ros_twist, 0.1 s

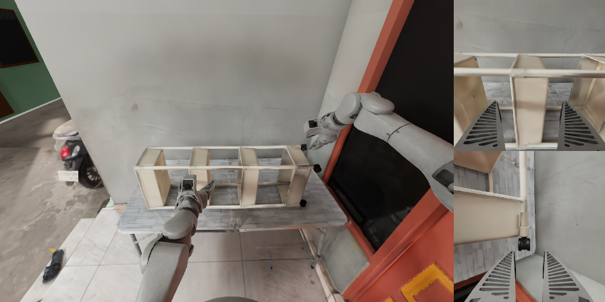R 789 -385 293, 63 0 -78, 78 0 63, 55. L 613 133 201, 94 0 -34, 0 -100 1, 119. Base. Camera 41 24 733, 84 -2 -55, -1 -100 1

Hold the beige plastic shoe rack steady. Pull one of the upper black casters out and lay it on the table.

right_twist: {linear: {x: 0.001, y: 0.029, z: -0.036}, angular: {x: 0.00, y: 0.00, z: 0.00}}
right_gripper: {position: 0.055}
left_twist: {linear: {x: 0.051, y: -0.014, z: -0.015}, angular: {x: 0.03, y: -0.02, z: -0.03}}
left_gripper: {position: 0.119}
cmd_vel: {linear: {x: 0.000, y: 0.000}, angular: {z: 0.00}}
